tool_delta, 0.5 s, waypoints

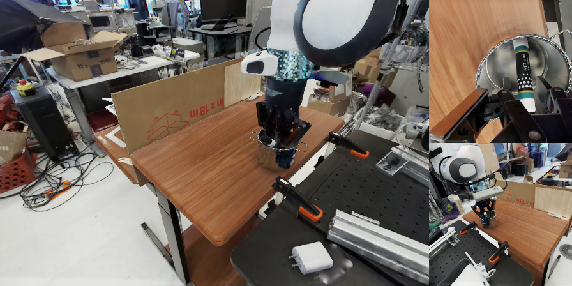R 136 294 402, 0 100 0, 47 0 -88, 34. Camera 347, -1 58 82, 100 2 0

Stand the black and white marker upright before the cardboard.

R499501500500499500466
